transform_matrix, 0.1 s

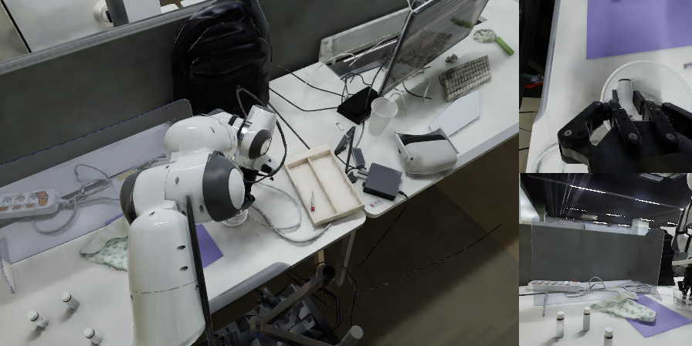R 451 -323 53, -25 49 -84, 96 3 -27, 31. Camera -114 -67 1078, 51 -32 -80, -53 -85 0
matrix: 0.107 0.963 -0.249 0.451 0.872 0.029 0.488 -0.323 0.477 -0.269 -0.837 0.053; gripper: 0.031

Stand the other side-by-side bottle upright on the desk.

matrix: 0.091 0.971 -0.221 0.451 0.877 0.027 0.480 -0.321 0.473 -0.238 -0.849 0.049; gripper: 0.032
